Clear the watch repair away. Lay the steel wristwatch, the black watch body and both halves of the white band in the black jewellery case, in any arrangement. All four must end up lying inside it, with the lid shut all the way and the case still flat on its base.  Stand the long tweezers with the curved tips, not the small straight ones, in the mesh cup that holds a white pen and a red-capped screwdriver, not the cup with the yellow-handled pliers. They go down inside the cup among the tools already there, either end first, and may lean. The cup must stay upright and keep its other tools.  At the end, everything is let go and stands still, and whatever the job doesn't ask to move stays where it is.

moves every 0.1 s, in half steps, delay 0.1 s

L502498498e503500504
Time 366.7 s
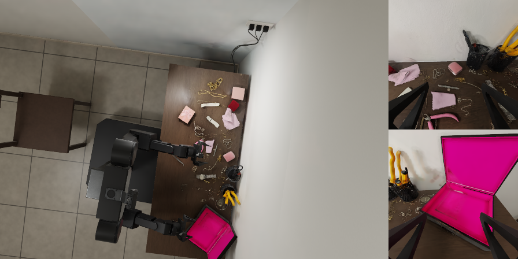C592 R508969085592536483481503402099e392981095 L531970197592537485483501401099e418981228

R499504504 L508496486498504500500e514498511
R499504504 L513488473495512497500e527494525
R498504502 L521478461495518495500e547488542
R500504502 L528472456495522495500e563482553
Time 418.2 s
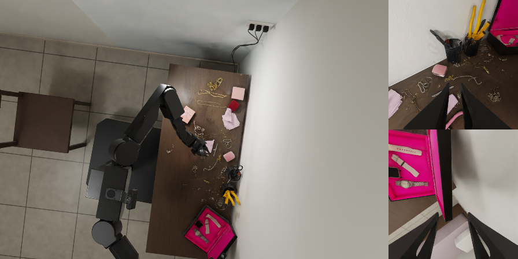C592 R541936044528594479575465443053e454872041 L531970195569542441433507426020e474904280

hold
R500516498504498497500
R500532498509496494500
R492554491511496496500
R485572487515496495500
R473568487513498495495
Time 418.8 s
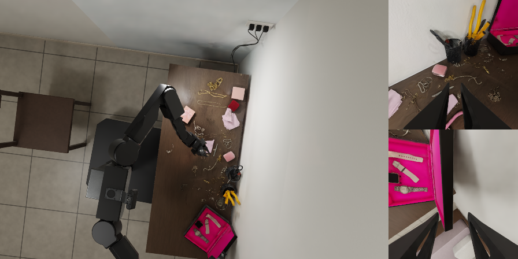C592 R543943046535593488576465445053e453874040 L531970195569542441433507426020e474904280

R466550492509500496495
R453524519505498495492
R441514544501496494492
R430516558496494491492
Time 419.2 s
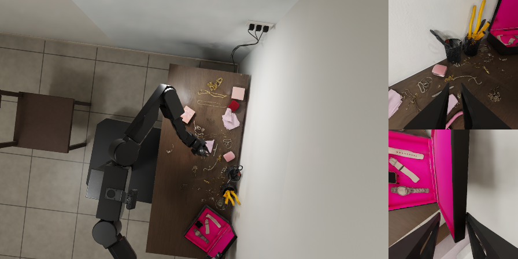C592 R536948045539591489572462442043e447879035 L531970195569542441433507426020e474904280

R424526561491492487492
R434530558495490493492
R434534558492492489494
R438532549486496478500
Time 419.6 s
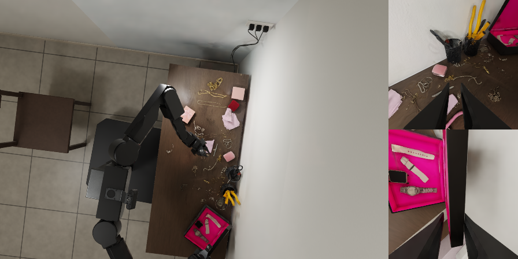C592 R528951052548586482569451446033e439881030 L531970195569542441433507426020e474904280

R434536549491494487500
R434546549490494490500
R443544544484496479500
R441550540492494489500
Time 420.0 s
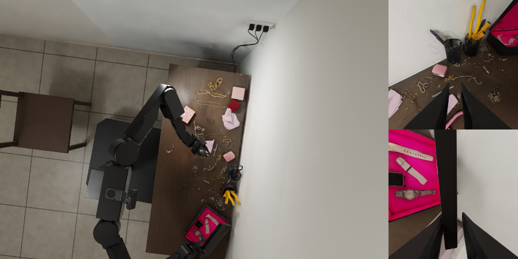C592 R521954059565571471556430455032e436887028 L531970195569542441433507426020e474904280

R436560537492496491500
R446554529484500481500
R449556530490498492500
R450568534493496493500
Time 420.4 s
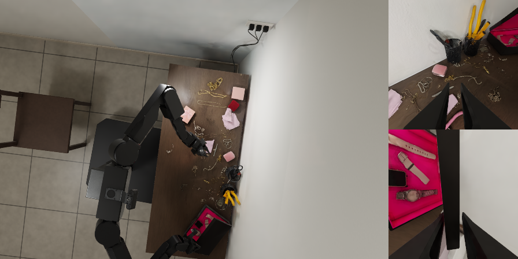C592 R512965063571561465549421462032e436896028 L531970195569542441433507426020e474904280

R464558535488496482500
R466558535495496493500
R465568527496498501506
R474552515493502493506
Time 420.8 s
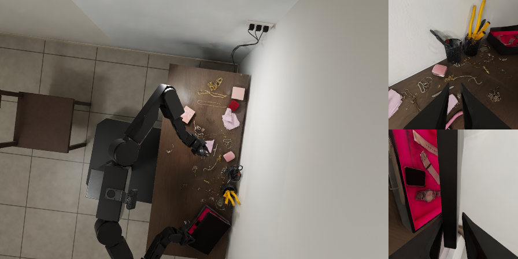C592 R507972068578550462540414469034e439906031 L531970195569542441433507426020e474904280

R482544514495500495500
R476548513e498542509
R481534506
R484528503
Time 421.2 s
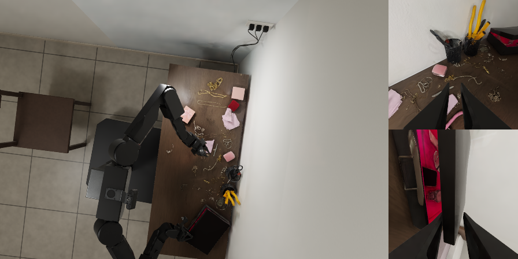C592 R504979070580547462538412472037e440912032 L531970195569542441433507426020e474904280

R490512510500502498506
R488506512500502498506
R486512513
R486508513
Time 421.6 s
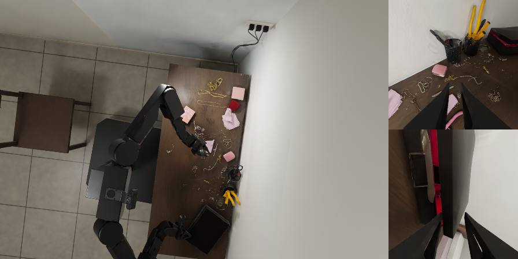C592 R501982071579546460538412472042e440915033 L531970195569542441433507426020e474904280

R487502515
R483502516
R483502518e487516498
R481502520e487516498
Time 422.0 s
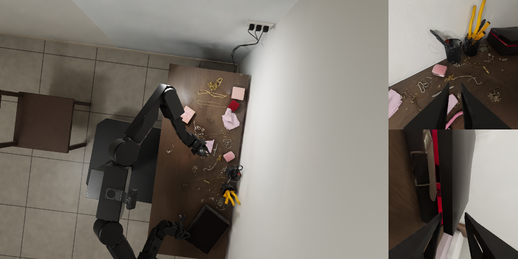C592 R500982072579545459537411473042e440916034 L531970195569542441433507426020e474904280

R481500518
R490494510
R494496509
R495498505
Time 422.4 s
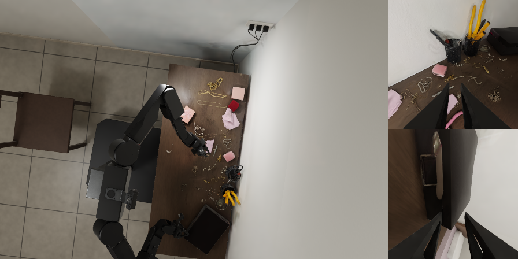C592 R498983073579546459538412473042e439917034 L531970195569542441433507426020e474904280

R495498505
R493498505
R495498505
R495498505
hold
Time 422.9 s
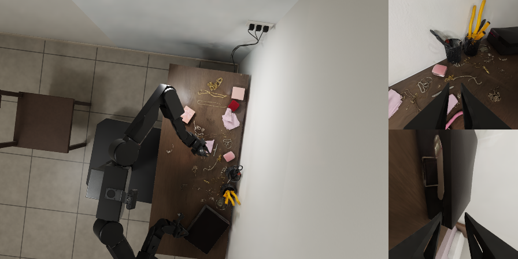C592 R498982074579547460538412472042e439918034 L531970195569542441433507426020e474904280

hold
hold
hold
hold
R491482494500500500524
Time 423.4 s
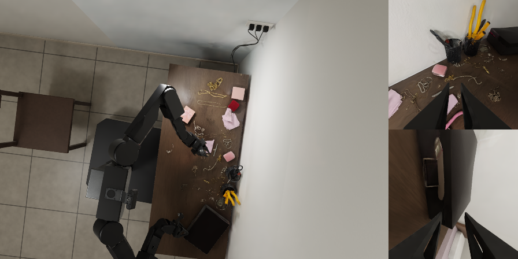C592 R498982075579547460538412471042e439918033 L531970195569542441433507426020e474904280

R483466487500500500524
R475448478500500498519
R479436474499502496507
R480438479
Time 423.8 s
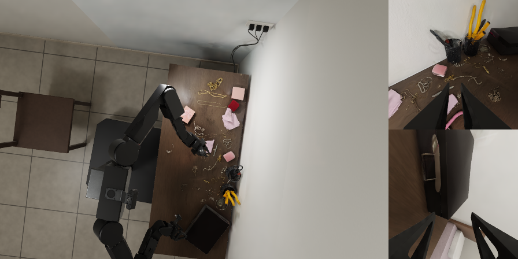C592 R494977073579547461538412471067e435914030 L531970195569542441433507426020e474904280

R480444481
R485458485
R489470488
R495486493
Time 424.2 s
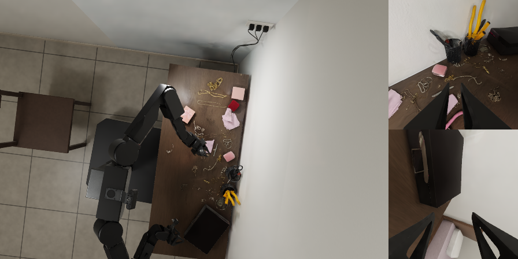C592 R490968070579547461537412471069e429908027 L531970195569542441433507426020e474904280

R499492494
R502494491
R502494491
R502494491
R500496492
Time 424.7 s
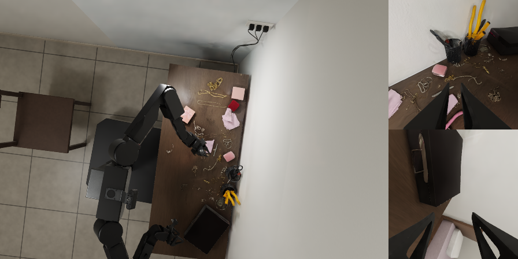C592 R490967070579547461537412471069e428907026 L531970195569542441433507426020e474904280

R501498494
hold
hold
hold
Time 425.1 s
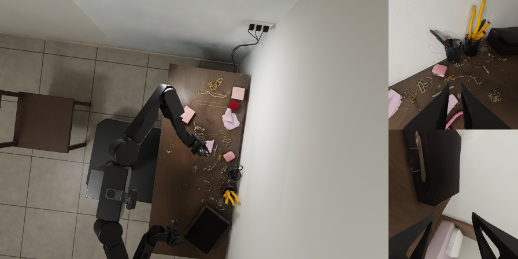C592 R490966070579546460537412471069e428906026 L531970195569542441433507426020e474904280

hold
hold
hold
hold
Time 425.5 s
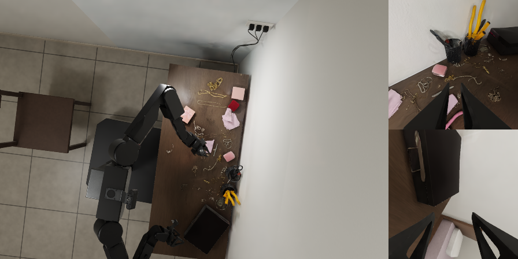C592 R490966070579546460537412471069e428906026 L531970195569542441433507426020e474904280

hold
hold
hold
hold
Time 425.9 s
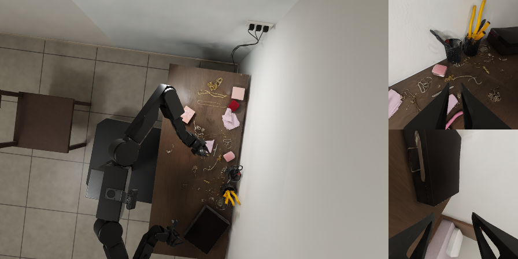C592 R490966070579546460537412471069e428906026 L531970195569542441433507426020e474904280

hold
hold
hold
hold
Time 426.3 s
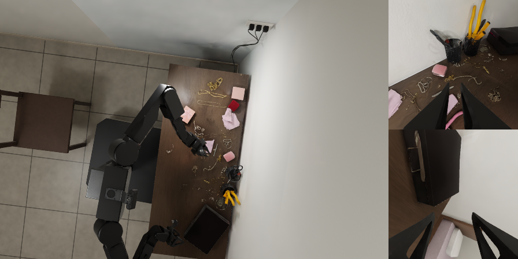C592 R490966070579546460537412471069e428906026 L531970195569542441433507426020e474904280

done
